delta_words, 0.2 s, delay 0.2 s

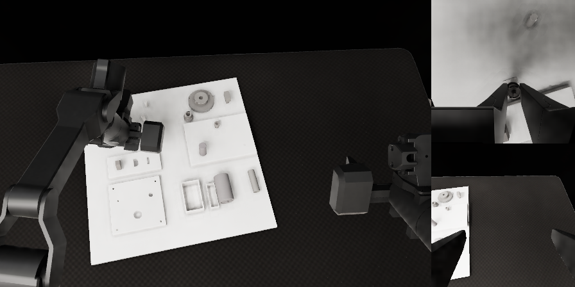R 241 490 204, -4 64 76, 100 0 5, 86. L -193 739 356, 2 97 25, 99 1 -11, 10. Camera 778, 1 90 43, 100 -1 0

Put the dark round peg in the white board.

R right 0 open 1 L down 3 near 1 tipaway 0 close 10
